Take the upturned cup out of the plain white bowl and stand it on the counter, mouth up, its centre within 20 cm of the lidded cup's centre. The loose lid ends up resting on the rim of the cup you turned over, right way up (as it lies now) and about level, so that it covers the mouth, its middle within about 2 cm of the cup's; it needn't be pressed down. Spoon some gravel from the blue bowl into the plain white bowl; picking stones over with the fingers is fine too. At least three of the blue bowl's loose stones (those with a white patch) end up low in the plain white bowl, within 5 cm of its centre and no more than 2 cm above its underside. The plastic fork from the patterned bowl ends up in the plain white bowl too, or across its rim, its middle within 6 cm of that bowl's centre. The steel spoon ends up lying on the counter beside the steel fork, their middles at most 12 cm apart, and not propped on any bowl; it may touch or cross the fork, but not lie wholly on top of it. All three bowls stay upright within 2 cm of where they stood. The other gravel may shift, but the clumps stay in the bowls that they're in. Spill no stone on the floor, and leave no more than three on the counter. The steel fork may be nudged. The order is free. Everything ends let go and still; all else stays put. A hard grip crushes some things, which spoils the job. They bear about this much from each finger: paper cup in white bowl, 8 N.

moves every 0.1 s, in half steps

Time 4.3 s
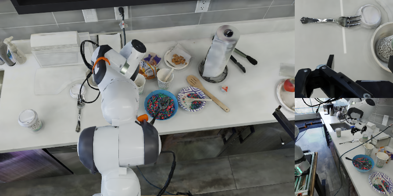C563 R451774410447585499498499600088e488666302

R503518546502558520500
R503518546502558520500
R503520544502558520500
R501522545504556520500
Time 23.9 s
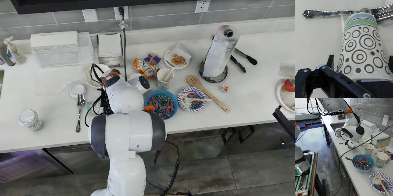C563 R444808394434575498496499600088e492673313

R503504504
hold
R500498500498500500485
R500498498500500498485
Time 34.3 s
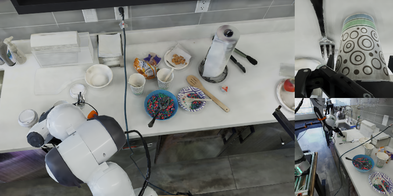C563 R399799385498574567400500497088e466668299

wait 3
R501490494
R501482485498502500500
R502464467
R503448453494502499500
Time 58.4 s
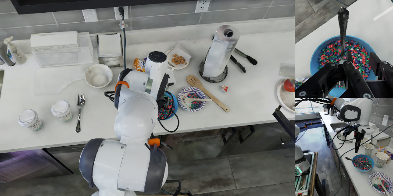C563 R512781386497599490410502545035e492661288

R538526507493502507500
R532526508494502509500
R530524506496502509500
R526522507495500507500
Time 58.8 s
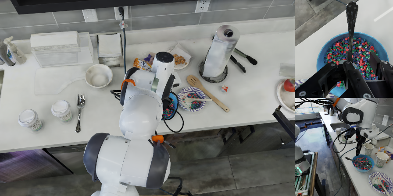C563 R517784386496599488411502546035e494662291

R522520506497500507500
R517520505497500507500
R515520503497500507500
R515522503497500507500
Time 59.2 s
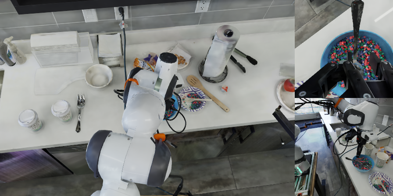C563 R520786386495599487412502547035e494663293

R515522505497500507500
R511518506497500507500
R507514507499498506500
R503510506499498506500
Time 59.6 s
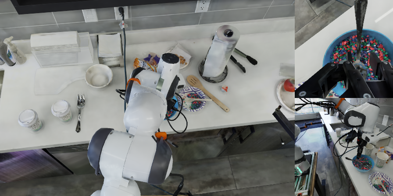C563 R521787386495599486412502548035e495663294

R501508506
R501508504
R501508504
R501508504
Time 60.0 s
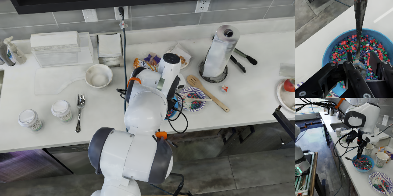C563 R521788387493599487412501548035e495664295

R500506502
R498504502
hold
hold
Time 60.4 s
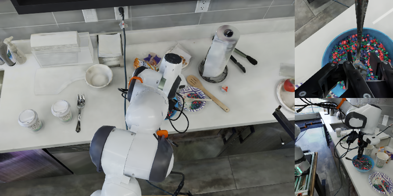C563 R522788387492599486412500547035e496664296

hold
hold
hold
hold
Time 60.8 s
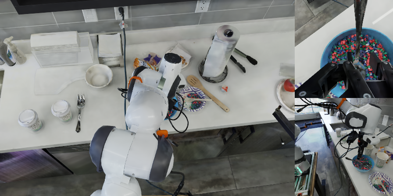C563 R521788387492599486412500547035e496664296

hold
R497508496
R495518497500498498500
R491542494500496498500
R486566491500494498500
R488578490502494498500
R490580492504494497500
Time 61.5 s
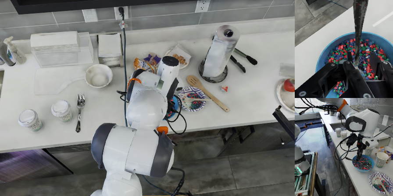C563 R519795386492598484411500545035e496666299

R496566493504496497500
R499550496
R500530498506498497500
R500518500506498497500
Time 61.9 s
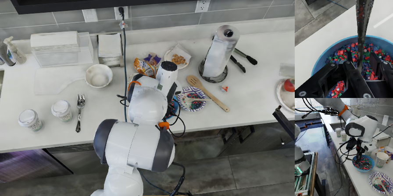C563 R519802385492598483411500545035e497667303

R500510500506498497500
R500508500506498497500
R500508500506498497500
R500508500506498497500
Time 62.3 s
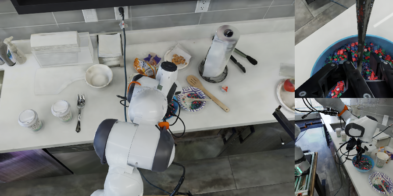C563 R519803386492598484411500545035e497667303

R500506498
hold
R500500498502498500465
R500496498502498500465
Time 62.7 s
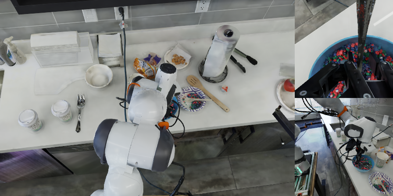C563 R519804385493599486410500544032e497667303

R502494498500500500468
R502494498500500500478
R502494498500500500488
R502496498500500500491
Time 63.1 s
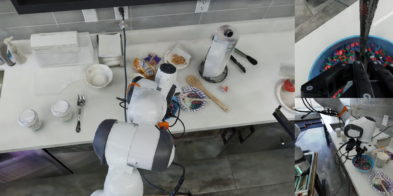C563 R519804386493599486410500544009e497667302

R502496498500500500491
R502498498500500500491
hold
hold
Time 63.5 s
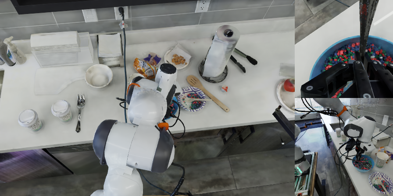C563 R519803385493599486410500544009e497667302

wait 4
R500488500
R500478500
R500448500
R500422498
R500428498
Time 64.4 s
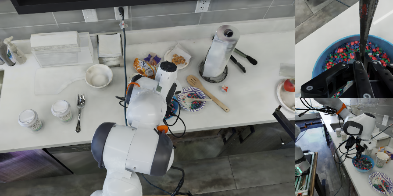C563 R519798385493599487410499544009e496665299

R500442498
R500468500
R502488500
hold
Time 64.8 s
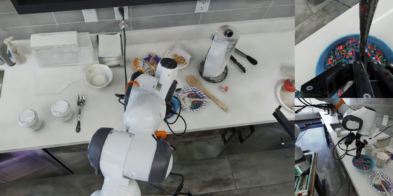C563 R519792385493599488410499544009e495664295

hold
hold
R493496497
R485494495498498498491
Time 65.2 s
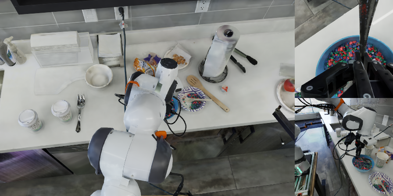C563 R518792385493599487410499544009e495663295

R461484489502494498491
R441476481503492495491
R423468470505490495491
R413464462509488494491
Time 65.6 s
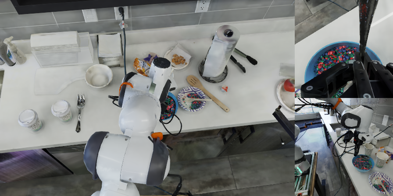C563 R510790383493599487408499538009e493662291

R409466461511490494491
R409470461513490491491
R408476469513490491491
R407482473515490491491
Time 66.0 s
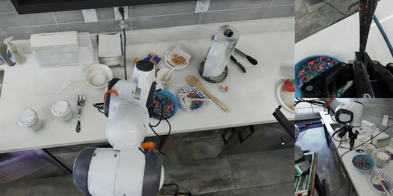C563 R495785379495599490405499531009e489659282

R409488481515490491491
R410494487515492493491
R409500493515492493491
R408504500515492493491
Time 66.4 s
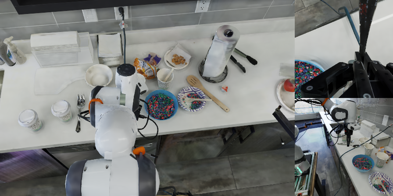C563 R481785376498600495403499524009e486658277

R407510506515490493491
R408514510515490495491
R411520515515490495491
R412526519513490495491
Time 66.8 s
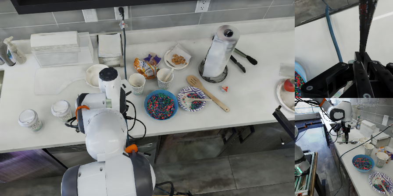C563 R466786377499600500401499517009e484658277

R411532526513492495491
R410540532513492495491
R409546536514490497491
R408548541512490498491
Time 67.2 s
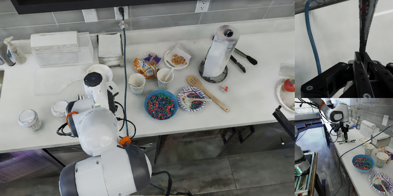C563 R454791379501600505401500510009e482659281

R409552546512490500491
R408554551512490500491
R410560552511490502491
R416564549511490502491
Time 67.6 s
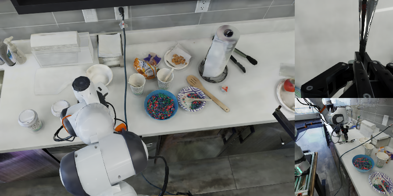C563 R443797383502599510400502503009e480662290

R435552541509494502491
R446552537507496503491
R456548533507498505491
R461546532507498505491
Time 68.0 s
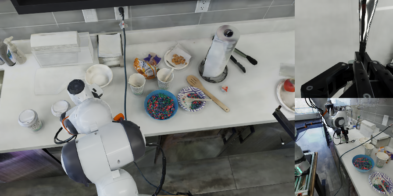C563 R437804385501599513400501499009e478665298

R469538529507500503491
R474536525
R478530523
R480528520505502503491
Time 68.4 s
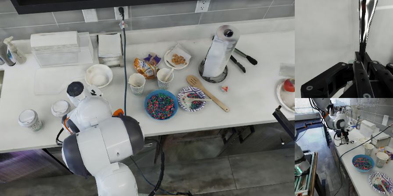C563 R435809386502599514400502498009e477667303

R481526518505502503491
R483526518505502503491
R483520518503502504491
R483518518503504506491
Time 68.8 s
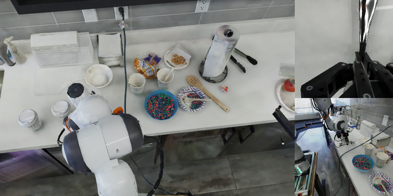C563 R435812387502599514400502497009e477669305

R483518518503504506491
R485514515505504503491
R487512515505502503491
R485508515505502503491
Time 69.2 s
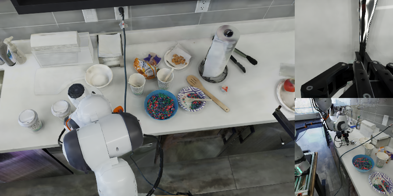C563 R435813387501599514400502497009e477669306

R484506513505502503491
R484506513503504504491
R484506513503504504491
R488506513
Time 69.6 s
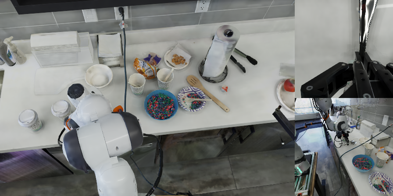C563 R434814388501599515400501498009e476670307

R492504510
R495504505500500502520
R498500502500500502520
R500498500500500500520
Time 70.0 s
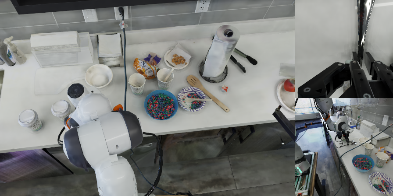C563 R433814389500599515400500499023e476671308

R502498498500500500511
R504498497
R503500495
R503500495
R503500495
R503500495
R503500495
R503500495
R503500495
R501500496
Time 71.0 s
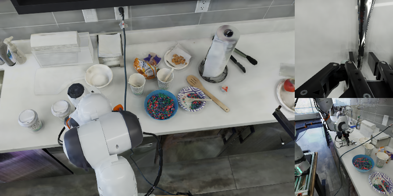C563 R433814389500599515400500499030e476671308

hold
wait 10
R502486500500502500500
R502478500500504500500
R506454499500510500500
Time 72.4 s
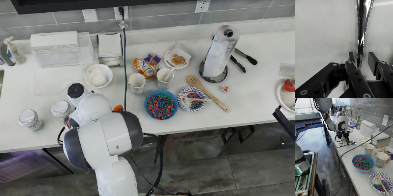C563 R433813389499599516400500499030e477670307

R512434498498516498500
R530422496494522499500
R544416495494528499500
R562422496492532500500
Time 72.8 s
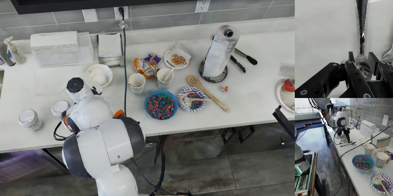C563 R436802391501599516401499511030e478666300

R574430494492536500500
R582440494490540500538
R584448494490544502538
R585454496491546504536
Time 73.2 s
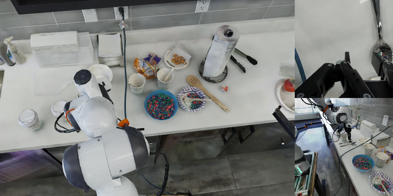C563 R449793392504599514405500530046e481662292

R585458498491546504526
R586462499491546504517
R586466499491546506508
R586468501491546506500
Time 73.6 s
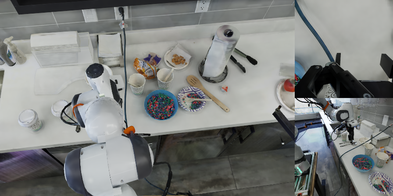C563 R463788393507599511414500551068e483661288

R584470504491544506500
R585472506491544508500
R582474510491544508500
R582476512491546508500
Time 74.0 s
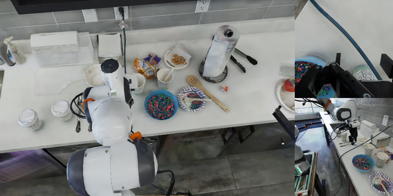C563 R478784394507599508427500569068e485660286

R582478514491546508500
R582482514492546510500
R583486516492544510500
R583492518492544512500
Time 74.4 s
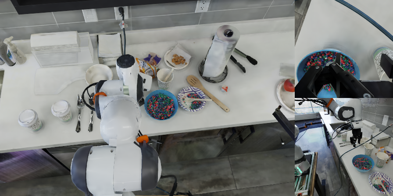C563 R493781395507600505445500583068e488660286

R582496521492544512500
R582506523492546512500
R580514525492544512500
R552516524494532509500
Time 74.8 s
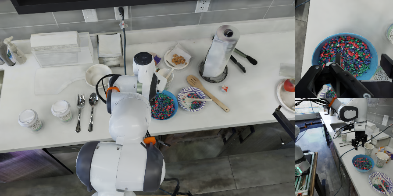C563 R507781396506600504464499593068e490661287

R543522524494530509500
R535524524494528509500
R535526524494526509500
R529522521494520509500
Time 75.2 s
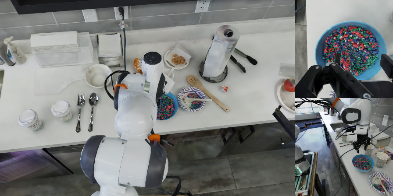C563 R514783396505600502477499597068e492662290

R522524520496518509500
R516524521496516509500
R512524520496514509500
R511522522496514509500
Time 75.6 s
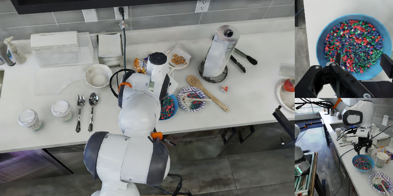C563 R518785397503600501484499599068e493663293

R511522522498512509500
R511522522497512507500
R508522521497510507500
R508522521497510507500
